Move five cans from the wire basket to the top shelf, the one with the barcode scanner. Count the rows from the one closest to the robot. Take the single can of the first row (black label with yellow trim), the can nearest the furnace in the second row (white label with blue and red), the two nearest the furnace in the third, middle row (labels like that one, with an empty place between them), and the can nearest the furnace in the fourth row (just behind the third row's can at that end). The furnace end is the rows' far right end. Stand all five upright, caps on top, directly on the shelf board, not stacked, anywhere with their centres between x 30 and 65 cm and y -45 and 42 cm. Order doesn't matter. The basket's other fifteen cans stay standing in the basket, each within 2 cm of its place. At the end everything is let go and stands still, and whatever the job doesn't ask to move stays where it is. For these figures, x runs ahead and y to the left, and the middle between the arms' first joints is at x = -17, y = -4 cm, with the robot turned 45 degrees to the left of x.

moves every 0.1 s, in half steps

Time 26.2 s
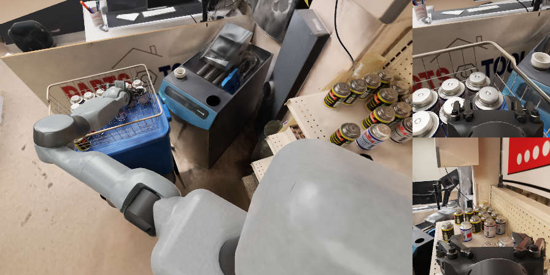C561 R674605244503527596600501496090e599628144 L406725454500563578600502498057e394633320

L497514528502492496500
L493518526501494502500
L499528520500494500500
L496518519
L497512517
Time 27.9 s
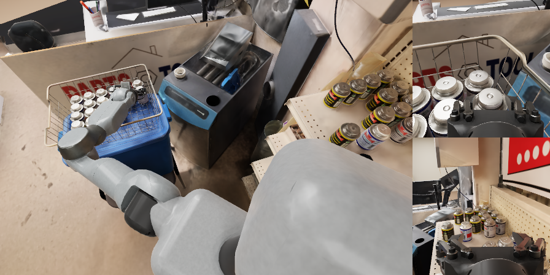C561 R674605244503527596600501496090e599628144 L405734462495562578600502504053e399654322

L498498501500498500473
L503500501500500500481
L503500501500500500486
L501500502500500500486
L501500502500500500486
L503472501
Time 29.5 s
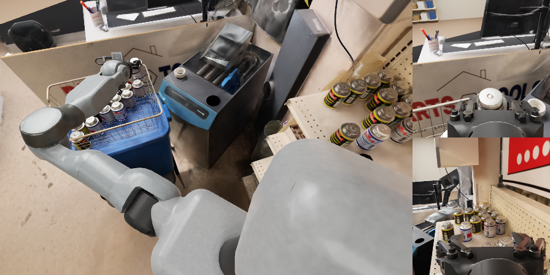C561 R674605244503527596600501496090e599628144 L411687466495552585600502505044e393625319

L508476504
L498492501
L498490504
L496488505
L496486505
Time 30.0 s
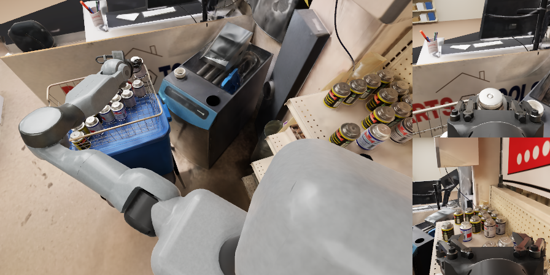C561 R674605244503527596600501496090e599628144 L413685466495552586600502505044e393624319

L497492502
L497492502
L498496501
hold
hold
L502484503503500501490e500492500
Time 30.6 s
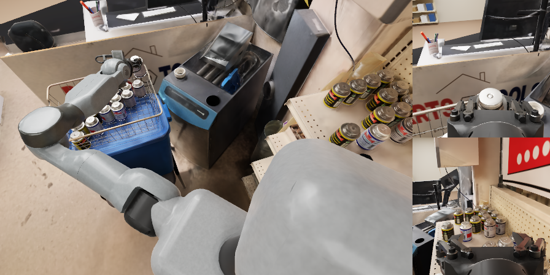C561 R674605244503527596600501496090e599628144 L412683466495551586600502505044e393622319

L509444511506502501490e502472499
L528386517512508504490e505444497
L561334524518514505490e513416498
L612300524522520505490e527394504
L677282518524530508490e545380511
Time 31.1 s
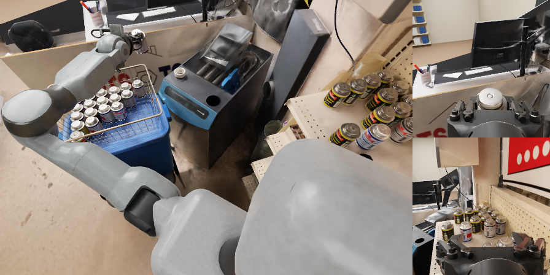C561 R674605244503527596600501496090e599628144 L428645472502538593600506495044e398604320

L750288501521542510490e566374521
L671384495512528507490e546428515
L711408476507534507490e560430522
L815420443503548512490e599408538
L758422447507542507490e577432526
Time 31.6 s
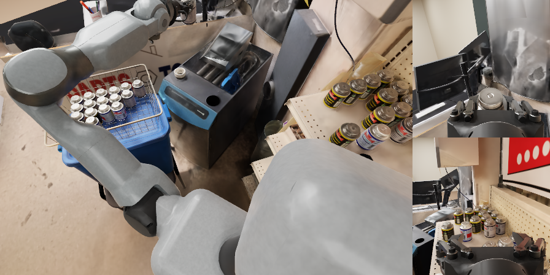C561 R674605244503527596600501496090e599628144 L492610465533528590591515462044e417580326

L773468416502544506490e586446529
L844526364491554511490e626444546
L782510376496548508490e595458531
L753542353492546506490e594474529
L785588300482554509490e626480539
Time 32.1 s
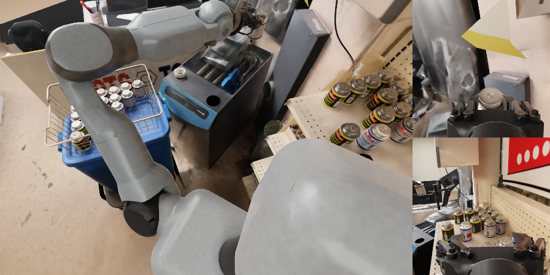C561 R674605244503527596600501496090e599628144 L562615433564536568567516428044e440569333

L728566323486548507490e596484525
L675572322484540505490e584498522
L678592294480540506490e601508527
L641572321484536505490e579504518
L591560354486528504490e558510512
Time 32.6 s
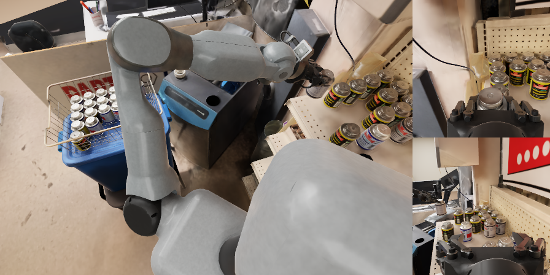C561 R674605244503527596600501496090e599628144 L607633384581547535535508407044e466568338

L578550372485522503490e557512513
L570548370486524504490e552510509
L521518452496508501490e516506506
L498502504
L498500504
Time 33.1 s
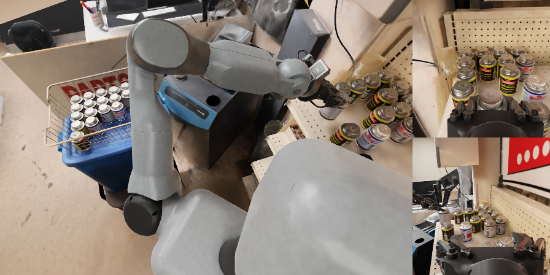C561 R674605244503527596600501496090e599628144 L617640366583550523525503403044e473569340

L498500504
L498498504
L498498504
hold
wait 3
L528506503
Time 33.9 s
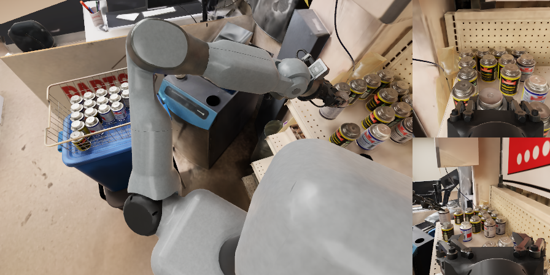C561 R674605244503527596600501496090e599628144 L617640366583550523525502403044e473569340

L559510506
L571512506
L568512508
L564516510e555542521
L559518506e547548524
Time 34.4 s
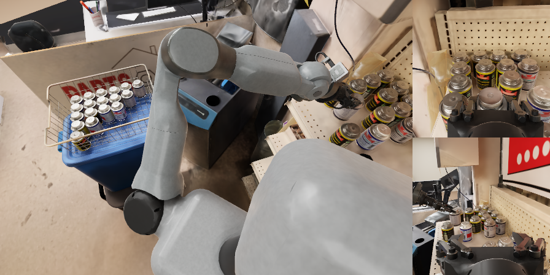C561 R674605244503527596600501496090e599628144 L634644368583550523525502403044e488576343

L539510505
L528514503
L524520503
L523524502e516538521
L518518502e508540523
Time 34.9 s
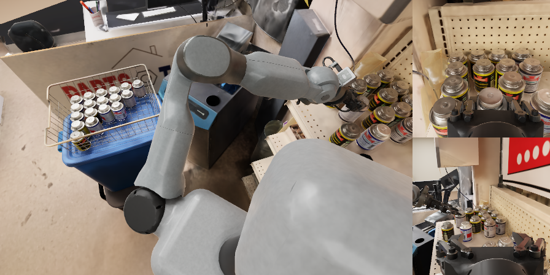C561 R674605244503527596600501496090e599628144 L641649368583550523525503403044e494583346

L514514503
L509508503
L510510501
L513512498e507530514
L513512501e505534518
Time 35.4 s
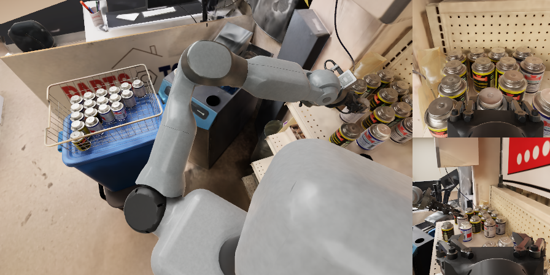C561 R674605244503527596600501496090e599628144 L644652369584550523525503403044e496588349

L507508500
hold
hold
hold
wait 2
L500500500500500500514
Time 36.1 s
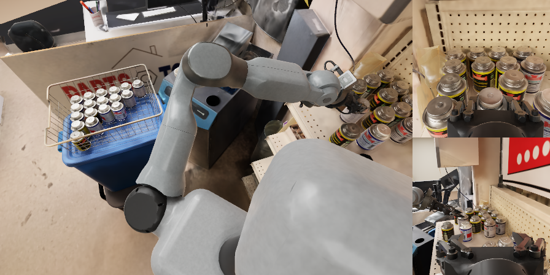C561 R674605244503527596600501496090e599628144 L644652369584550523525502403045e496591350

L502500499500500500514
L500502500498500501511
L497506499
L499508498
L499506498
L499504498
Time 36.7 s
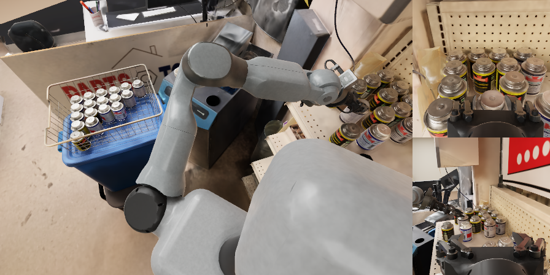C561 R674605244503527596600501496090e599628144 L645651370584550523526502403057e496590350

L472464490
L443424483
L460436490
L488480493
L498508494
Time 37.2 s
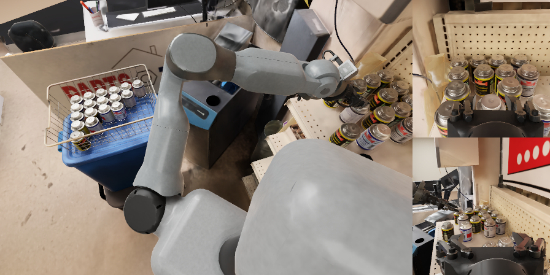C561 R674605244503527596600501496090e599628144 L638641368584550523525502403057e488585349

L499504498
L497504499
hold
hold
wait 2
L493498512502498499500e496500501
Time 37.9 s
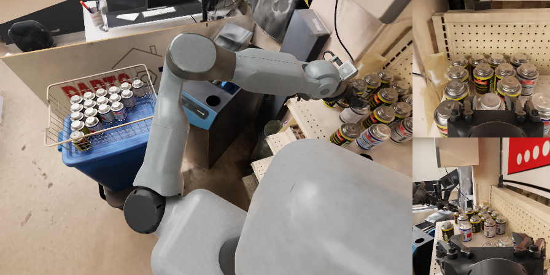C561 R674605244503527596600501496090e599628144 L637642368583550523526502403057e487585349

L479492540504492499500e482500505
L455484580506484498500e461502509
L427476618505476497500e439504514
L396474650507470496500e421506514
L366472675509464496500e405510512
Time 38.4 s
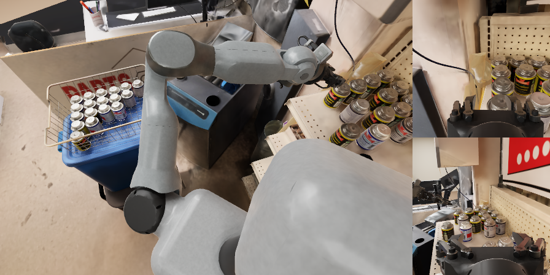C561 R674605244503527596600501496090e599628144 L619638396578547542545506411057e473587352

L334474688509456496500e391516509
L302480690508452494500e381524504
L268490686507448496500e368532496
L238502677505444497500e361540486
L216514654505444497500e361548474
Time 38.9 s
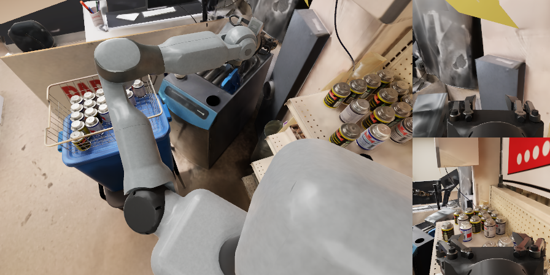C561 R674605244503527596600501496090e599628144 L559636445550541576581509442057e441595351

L195532629502442496500e359558461
L184550598499440496500e364570450
L182568563496440498500e371578439
L188586528493442497500e382584430
L202600495493444497500e394588419
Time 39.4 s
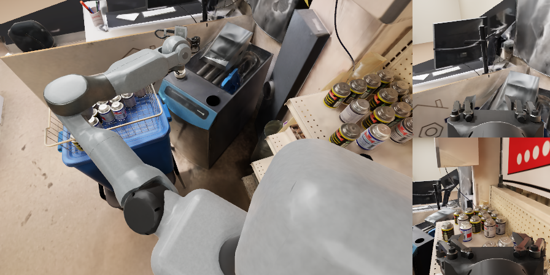C561 R674605244503527596600501496090e599628144 L476654464503543590600507493057e408614336

L217614464491446497500e407592410
L245622436488448496500e422592408
L273624417486452497500e438592406
L306624403486456497500e453588407
L334620394486460497500e465584411
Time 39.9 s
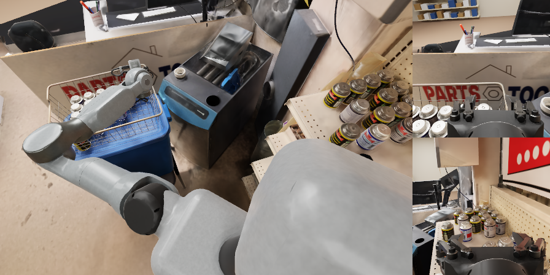C561 R674605244503527596600501496090e599628144 L413686445464553577592507538057e390638313

L372614393487466494500e477578417
L395600399488470496500e487566425
L422586410488476496500e494556437
L444568426491480497500e497546449
L464546445496486498500e500532464
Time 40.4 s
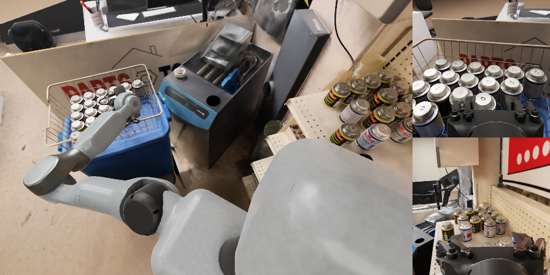C561 R674605244503527596600501496090e599628144 L391709423450562561582510557057e387653296

L483524471499492498500e500518478
L493508490e500508493
hold
hold
L499496503
L499496503
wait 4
L487522516
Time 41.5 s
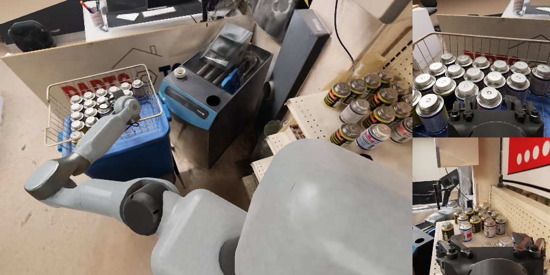C561 R674605244503527596600501496090e599628144 L389713420449563559580509560057e388655294

L472542530
L464548533
L474532522
L479528516
L482528517
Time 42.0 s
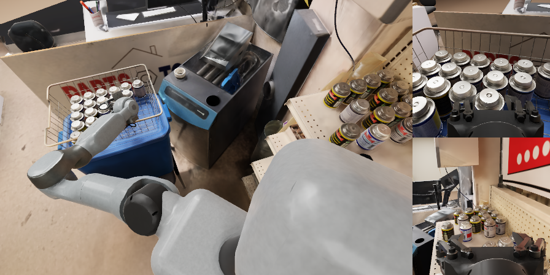C561 R674605244503527596600501496090e599628144 L383722426449562559580509560057e388652300

L484526515
L487520513
L489516509
L491514508
L493512507
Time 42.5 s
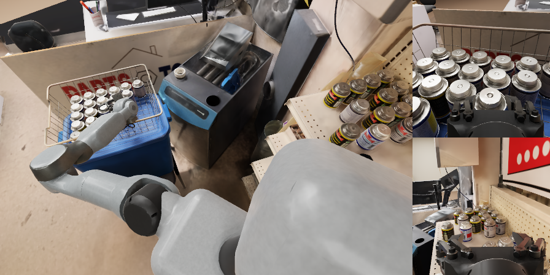C561 R674605244503527596600501496090e599628144 L380727428449563559580509560057e389650304

L493510507
L493510507
L494510509
L494504506
L497500502
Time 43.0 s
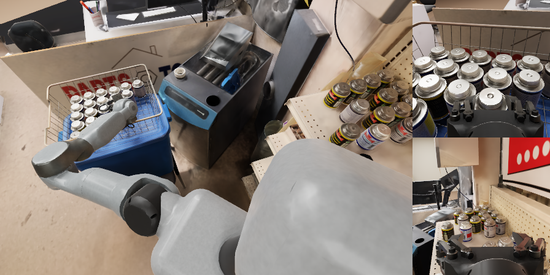C561 R674605244503527596600501496090e599628144 L379729430448563559580510560057e389649306

hold
hold
L501500502500500500473
L501500502500500500473
L501498502500500500481
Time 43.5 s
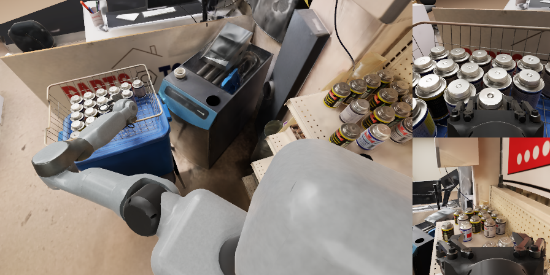C561 R674605244503527596600501496090e599628144 L379729430448563559580510560044e389649306

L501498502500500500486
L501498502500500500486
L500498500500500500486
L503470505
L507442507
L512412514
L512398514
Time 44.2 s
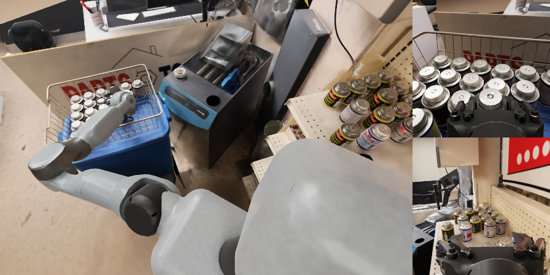C561 R674605244503527596600501496090e599628144 L379720430448563558579510560044e389649305

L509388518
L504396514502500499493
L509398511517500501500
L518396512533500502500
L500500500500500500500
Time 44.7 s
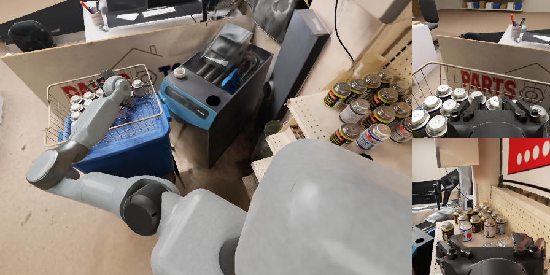C561 R674605244503527596600501496090e599628144 L382692435448556564579504561031e389652301

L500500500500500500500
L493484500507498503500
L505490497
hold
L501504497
